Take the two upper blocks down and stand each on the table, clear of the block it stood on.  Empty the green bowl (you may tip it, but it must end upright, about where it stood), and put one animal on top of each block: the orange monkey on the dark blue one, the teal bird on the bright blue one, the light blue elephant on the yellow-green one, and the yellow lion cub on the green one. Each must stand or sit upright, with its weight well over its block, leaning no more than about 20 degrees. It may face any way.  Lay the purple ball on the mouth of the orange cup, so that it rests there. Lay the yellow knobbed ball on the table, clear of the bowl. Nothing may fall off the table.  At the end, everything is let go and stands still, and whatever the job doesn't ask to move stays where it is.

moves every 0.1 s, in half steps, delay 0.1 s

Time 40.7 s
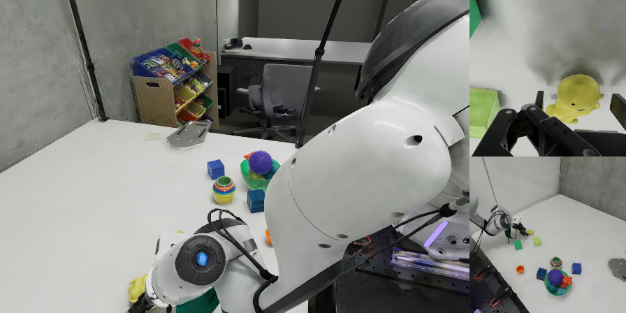C534 R452657335456584532441500419079e558525307

R492514500499494501460
R494512503500496500460
R497508503501496499460
R497502500501498499460
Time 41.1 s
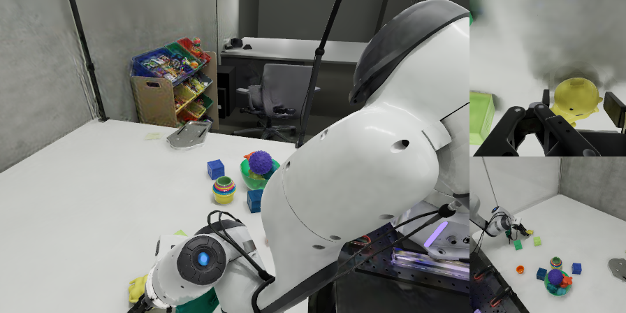C534 R451659335455584531442499418057e557526308

R499498499500498500460
R501498499500500500460
R499488499500500500460
R496476498500500500460
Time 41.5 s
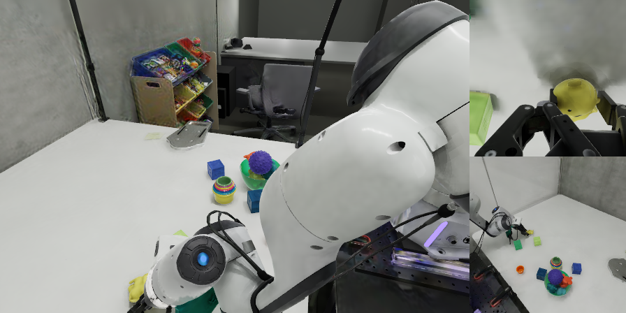C534 R451659335455584530443499418052e557526308

R496452498
R499428499
R503434503
R513448505
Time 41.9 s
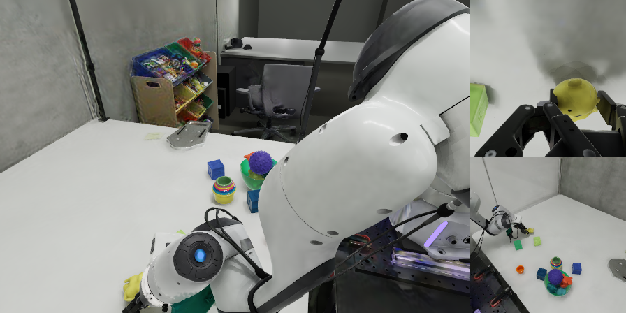C534 R448653334452583529444497417052e557524308

R524468508500504494490
R527480508502504493490
R527486508503504494490
R524486508503504494490
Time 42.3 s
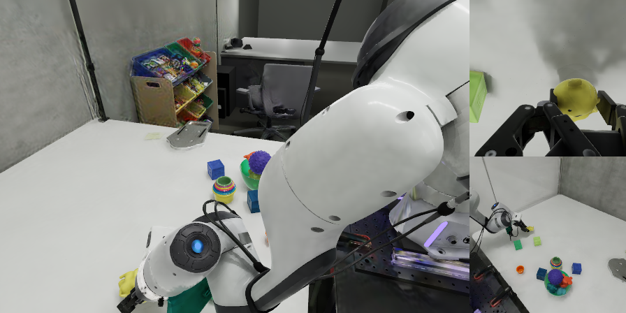C534 R448651334453583529444497417051e557521309

R521486505
R515486502
R510490502
R503494503
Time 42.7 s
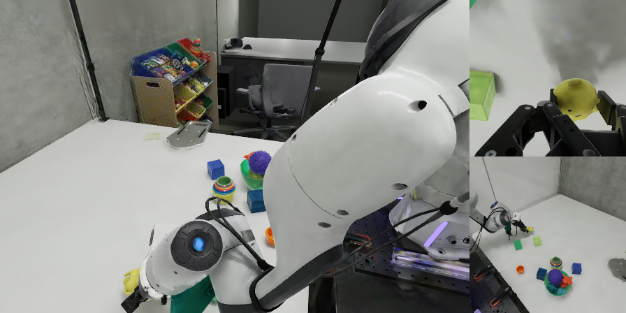C534 R451650334455584531443499418051e558519308

hold
R497502503
R496504501
R494504500
